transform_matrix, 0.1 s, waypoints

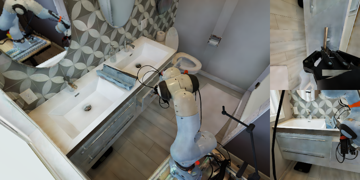R 562 -357 -118, 60 11 -79, 78 14 62, 13. Camera -9 426 1043, 48 -43 -76, -67 -74 0
matrix: -0.182 0.775 0.605 0.562 0.983 0.142 0.114 -0.357 0.002 0.615 -0.788 -0.118; gripper: 0.013

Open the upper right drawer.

matrix: -0.166 0.786 0.595 0.488 0.986 0.126 0.109 -0.365 0.010 0.605 -0.796 -0.110; gripper: 0.000
